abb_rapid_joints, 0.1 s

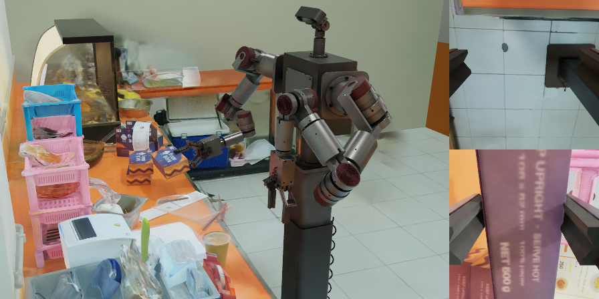R joints 111 -63 -145 -112 -42 71 -12, 443 -263 161, 98 11 -19, 18 4 98, 54. L joints 35 48 -66 -114 -80 129 -69, 322 457 223, 2 -3 -100, 1 -100 3, 82. Camera 936 1678 932, -32 -88 -34, -94 34 0
T_ROB_R: MoveAbsJ [111.0,-63.1,-145.3,-112.4,-42.3,71.2,-11.9], vmax, fine, tool0;
T_ROB_R: g_MoveTo 53.8;
T_ROB_L: MoveAbsJ [34.8,47.6,-65.6,-114.2,-79.7,129.1,-69.4], vmax, fine, tool0;
T_ROB_L: g_MoveTo 82.3;

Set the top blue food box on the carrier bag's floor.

T_ROB_R: MoveAbsJ [113.5,-68.4,-147.0,-110.2,-39.7,69.5,-15.9], vmax, fine, tool0;
T_ROB_R: g_MoveTo 49.5;
T_ROB_L: MoveAbsJ [34.5,48.0,-65.2,-114.2,-79.6,129.0,-69.8], vmax, fine, tool0;
